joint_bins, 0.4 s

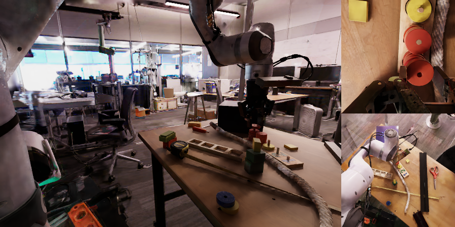R joints -3 37 1 -88 -1 125 -63, 708 -34 77, 0 -1 -100, -87 48 0, 35. Camera 69 -308 265, 62 75 -22, 77 -64 -3

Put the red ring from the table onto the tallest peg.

128 128 128 128 128 128 128 176
